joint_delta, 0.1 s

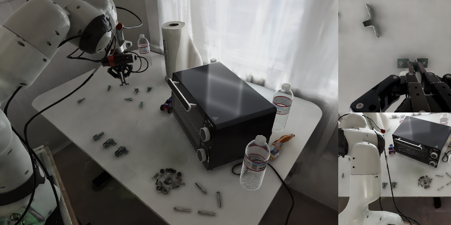R joints 16 59 41 -84 -46 127 6, 480 518 34, 1 -1 -100, -91 40 -1, 11. Camera 190 -541 647, 35 70 -62, 86 -51 -9

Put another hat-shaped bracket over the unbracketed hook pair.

R435417526367514536566489
